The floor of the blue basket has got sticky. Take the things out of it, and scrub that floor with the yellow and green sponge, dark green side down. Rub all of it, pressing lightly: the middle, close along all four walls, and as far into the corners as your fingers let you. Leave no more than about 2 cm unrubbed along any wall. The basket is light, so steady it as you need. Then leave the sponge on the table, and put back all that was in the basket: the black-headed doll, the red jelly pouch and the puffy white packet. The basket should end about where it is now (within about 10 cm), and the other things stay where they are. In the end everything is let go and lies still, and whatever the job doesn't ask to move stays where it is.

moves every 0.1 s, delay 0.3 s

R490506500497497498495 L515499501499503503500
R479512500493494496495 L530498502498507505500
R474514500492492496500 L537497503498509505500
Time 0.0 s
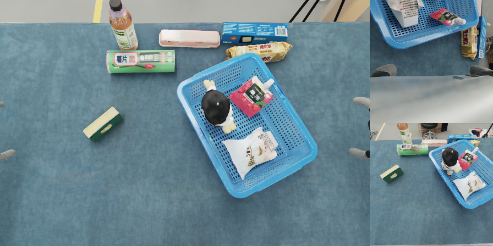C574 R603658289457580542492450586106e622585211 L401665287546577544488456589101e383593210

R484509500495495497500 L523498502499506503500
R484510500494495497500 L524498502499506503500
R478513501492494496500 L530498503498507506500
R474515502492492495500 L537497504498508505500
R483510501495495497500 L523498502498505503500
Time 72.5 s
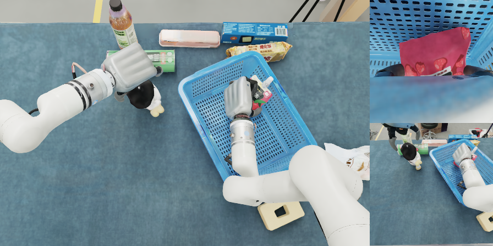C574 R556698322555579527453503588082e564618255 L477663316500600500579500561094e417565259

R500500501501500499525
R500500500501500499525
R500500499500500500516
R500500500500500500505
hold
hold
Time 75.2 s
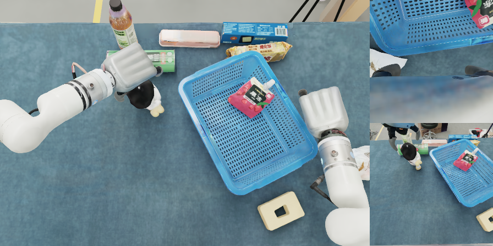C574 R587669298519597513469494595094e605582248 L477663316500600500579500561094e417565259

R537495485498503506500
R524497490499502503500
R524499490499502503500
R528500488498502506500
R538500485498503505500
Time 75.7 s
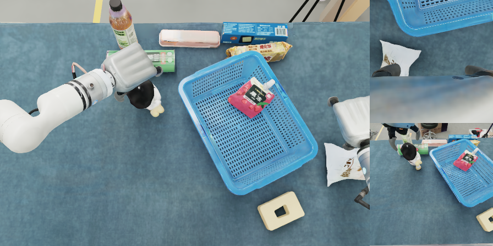C574 R601667292509599509475493596094e612571238 L477663316500600500579500561094e417565259

R525500490498501503500
R524504490498501503500
R528507488498503507500
R536510484497504506500
R524506490499501503500
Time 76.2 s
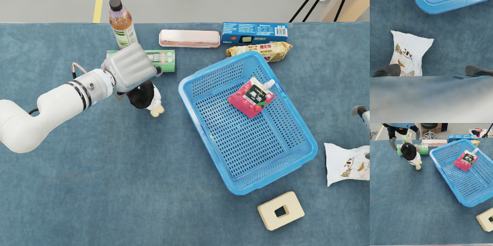C574 R613668286498600506479493598094e615566231 L477663316500600500579500561095e417565259

R520511490499501504500
R522517489498503508500
R527519487497503507500
R519514490498501505500
R513514492498501503500
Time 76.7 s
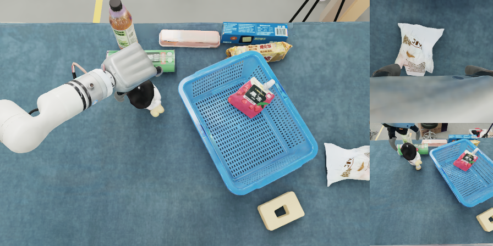C574 R626672281486599505485493599094e618569226 L477663316500600500579500561095e417565259

R510514494499501503500
R508514494499501503500
R507511495499501503500
R506508497
R505507497499500501500
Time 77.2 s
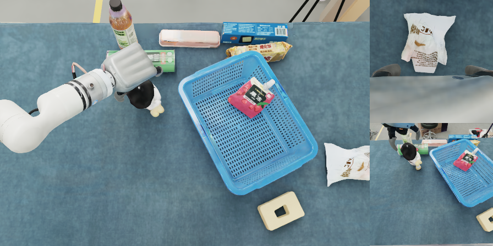C574 R635680276477597502489495599094e620577224 L477663316500600500579500561095e417565259

R504507497499501502500
R504506497
R504506497500500501500
R503506497500500502500
R502503498
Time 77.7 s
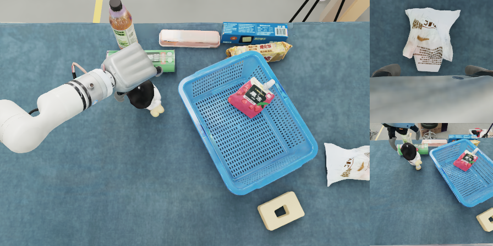C574 R638684275473596502491496600094e620582223 L477663316500600500579500561095e417565259

hold
hold
hold
R497509500 L500513500
R495517500 L500524500
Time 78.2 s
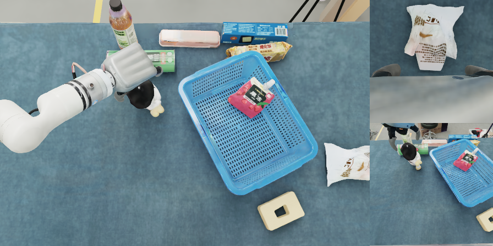C574 R639686274472596502491496600094e620586222 L477663316500600500579500561095e417567259

R495518500 L500527497
R498509501 L501515498
R499509501 L501511499
R498511502 L500511500
R497512500 L500513499
R499509501 L500510499
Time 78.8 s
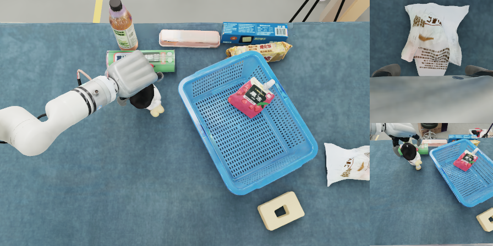C574 R637692274472596501491496599094e619590221 L477672316500600500579500562095e417573260

R500505501 L501506498
R500505501 L500504498
R500506500 L500503498
R499507500 L500503498
R499507501 L500502497
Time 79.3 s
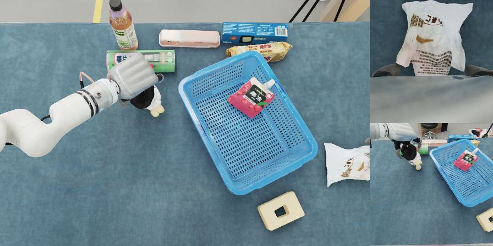C574 R636697274472596501491496599094e618595221 L477675317500600500579500561095e418576261

R500505501 L500502497
R500502500 L500502498
hold
hold
hold
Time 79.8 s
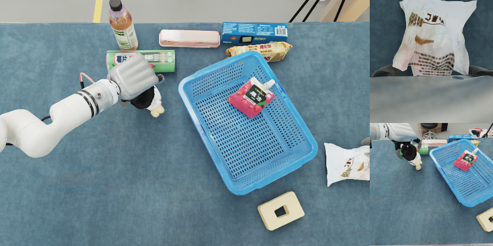C574 R635700274472596501491496599094e618598221 L477675316500600500579500561095e418576261

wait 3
R501500500500501500460 L500500500500500500460
R501500500500501500460 L500500500500500500460
R501500500500500500460 L500500500500500500460
R500499500500500500460 L500500500500500500460
R500500500500500500460 L500500500500500500460
R500500500500500500460 L500500500500500500460
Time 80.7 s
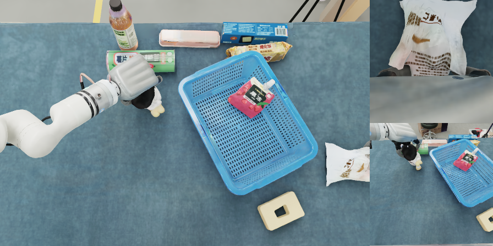C574 R635700274471596502492496600056e618598221 L477676316500600500579500561064e418576261

R500500501500500500460
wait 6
R497485501
R495470501500499500490
R497461504
R498476503
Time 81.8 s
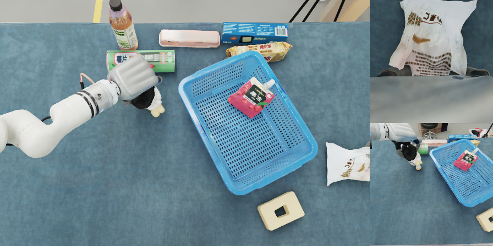C574 R635699274471596501492496600054e618596221 L477676316500600500579500561064e418576261

R494478503500498500490
R489472503
R489465505500498499490
R493478503
R488482503500497500490
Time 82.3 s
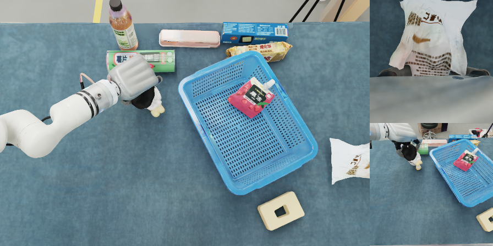C574 R631685275471596501490496599054e620582223 L477676316500600500579500561064e418576261

R479480503499495500490
R475474505500494500490
R486484503500497500490
R483491502499496500490 L503485499
R473491503499494499490 L505471497
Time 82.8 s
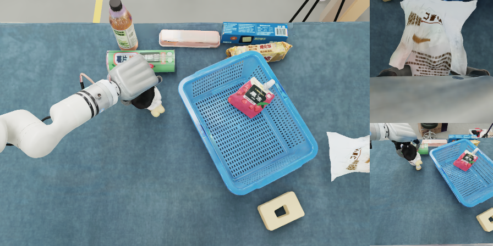C574 R623672277471596499485496599054e618568225 L477676316500600500579500561064e418576261

R466488506500492500490 L507461500
R480492504500496501490 L504472504
R480495504500496500490 L509473502502501500490
R472496505499495499490 L513469497501502500490
R465495508500494501490 L518463497
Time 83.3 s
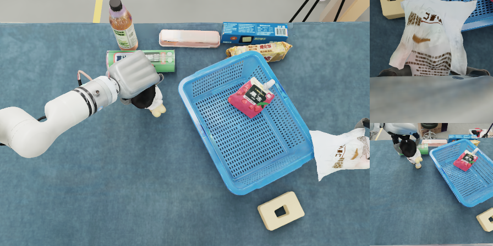C574 R610667280470595495475497597054e615560228 L479666314500600499579501561064e419566260

R479497506500497501490 L511474500
R479500506500498500490 L515477499501501500490
R473502508500498499490 L520474497500502500490
R464502509500497501490 L527469496
R477501505 L518478499
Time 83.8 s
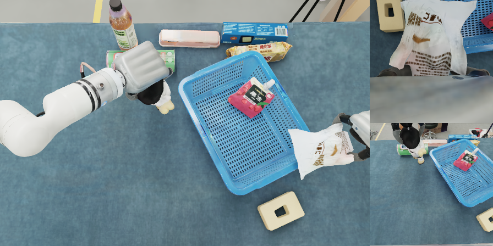C574 R598666282471595492468498595054e613558230 L485655312499600499580502560064e422556258

R478504507 L521485498501502500490
R473508509500499500490 L528487498
R464509510 L537484497501503500490
R479506507 L524489498
R482511506500499501490 L524497500501502500490
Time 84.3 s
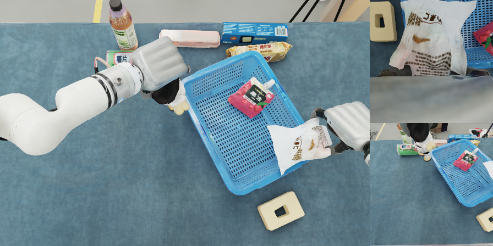C574 R584667286472596491465498594054e611560235 L495646309498600498582503558064e430548256

R479518507500498500490 L531503500501502500490
R472522507499497501490 L539504498501504500490
R483513506 L524501500
R490518503500497501490 L520509501
R492528502500495500490 L524518503500501500490
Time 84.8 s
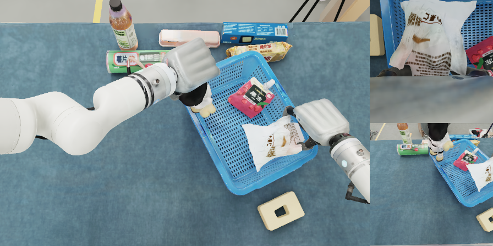C574 R570676289472595489461499592053e609570242 L512645307498600498584503553064e444547258

R489534499500493500490 L529523500500503500490
R492522499500496500490 L519513500
R497518498500498500490 L515516500
R498520500500498500490 L517523504
R498522499 L517528501
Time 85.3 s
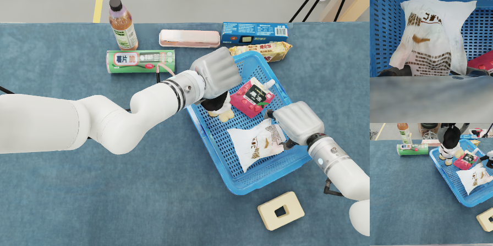C574 R565687290472595487455499589053e607581246 L521653307496600497586505551064e454554261

R498516499500498500490 L511520501
R500512499 L508515502
R501510500 L506515503
R501509498 L505514502
R500507498 L505511503
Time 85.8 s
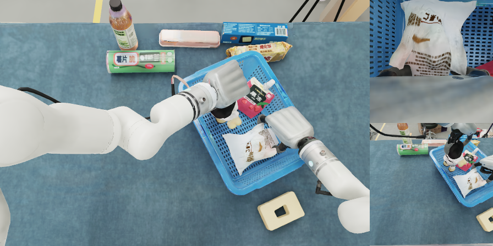C574 R564696291472595486452498588053e606590246 L528665307497600498586504551064e461565263

R501506499 L505507503
R501503500 L503506502
L502504503
L501504503
L501504503
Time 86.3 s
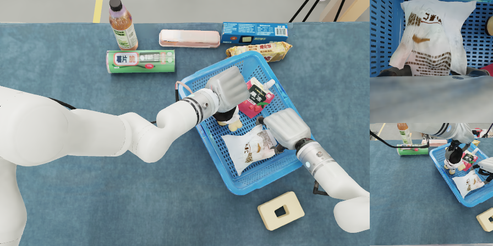C574 R564699290472595486452498588053e605593246 L530672307497600497586504551064e463571264

L502504503
L502502503
hold
hold
hold
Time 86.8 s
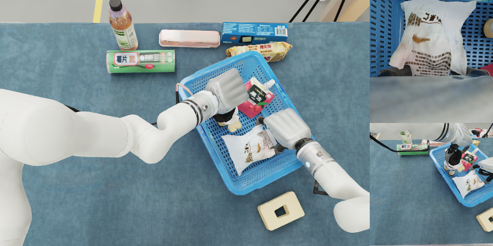C574 R564699290472595486452498588053e605593246 L530675307497600498586504551064e463574265

hold
R500501500499500500540 L501499501500501500540
R500501500500500500540 L501499501500501500540
R500500500500500500538 L500499500500500500528
R500499500500500500520 L500499500500500500509
R500499500500500500510 L500499500500500500505
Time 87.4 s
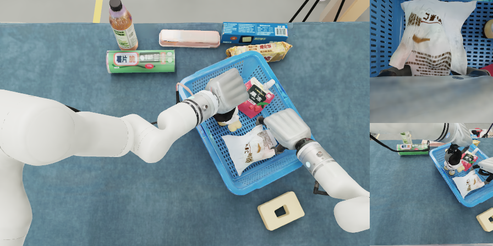C574 R564699290472595486452499588066e605593246 L530675308497600498586504550077e463574265

hold
hold
hold
hold
hold
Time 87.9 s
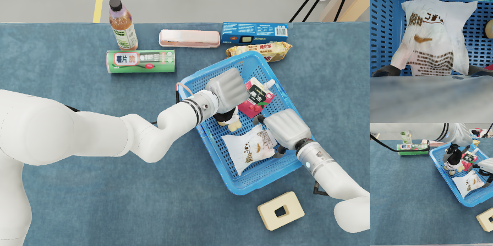C574 R564699290472595486452499588094e606592246 L530675308497600498586504551093e462573265

hold
R502479503 L495479498
R505457506 L489458496
R511449511 L475453496
R514451512 L463461491
R519463511 L462474489
R522474510 L467479494
R524480508 L469482493
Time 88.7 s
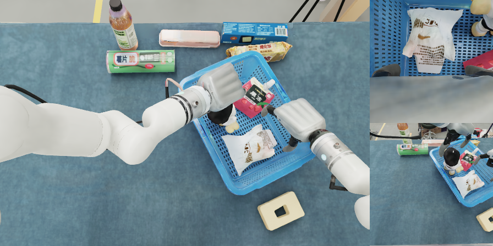C574 R567683293471595486452499588094e607577245 L522661303496600497587505550093e456561263

R517487505 L480488497
R518489505 L481488496
R523487507 L476484491
R529485510 L473483491
R520491505 L481488496
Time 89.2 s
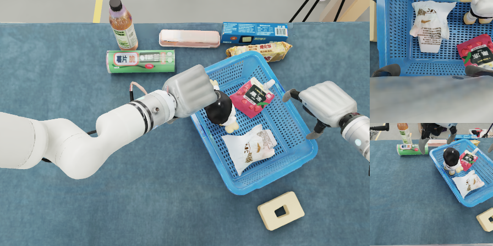C574 R576670297471595486452498588094e608563241 L507653297496600497586505550093e442551260

R517494504 L492494501
R516495503 L498497503
R517494504 L500498502
R513495503 L500498502
R510496503 L500498503
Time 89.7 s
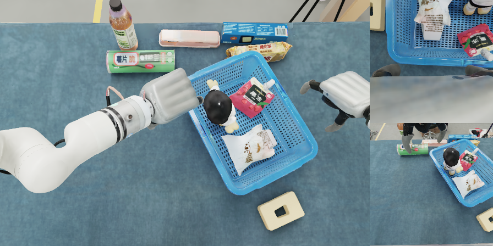C574 R587664301471595486452499588094e608559239 L499649294496600498586504550093e434546256

R508498502 L500498503
R507498502 L500498502
R507498502 L500499502
R507498501
R507497501
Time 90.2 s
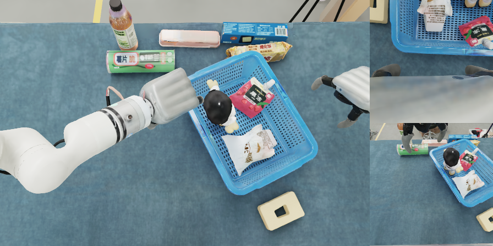C574 R592662303472595486452499588094e608558238 L499648294497600498586504550093e434546256

R505499500
R502500500
hold
hold
hold
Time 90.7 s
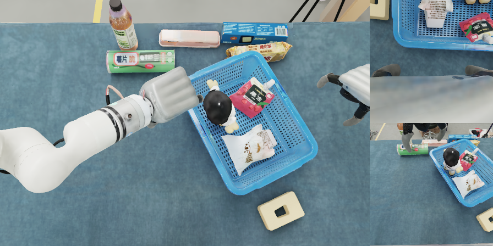C574 R595661303472595486452499588094e608558238 L499648294497600498586504550093e434546256

hold
hold
hold
hold
hold
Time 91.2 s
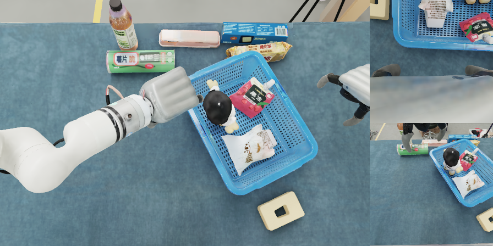C574 R595661303472595486452499588094e608558238 L499648294497600498586504550093e434546256

hold
hold
hold
hold
hold
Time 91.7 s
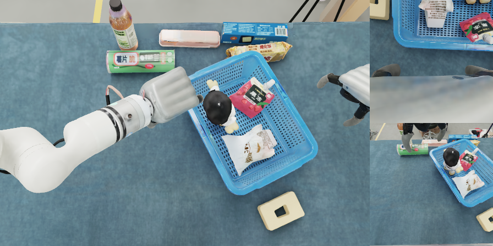C574 R595661303472595486452499588095e608558238 L499648294497600498586504550093e434546256

done
